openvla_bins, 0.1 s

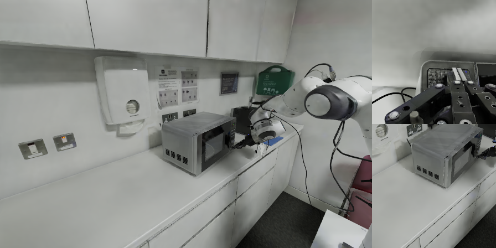R 336 168 1063, -64 46 61, -56 26 -78, 0. Camera 534, -1 -95 -31

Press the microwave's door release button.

127 128 128 128 128 128 1
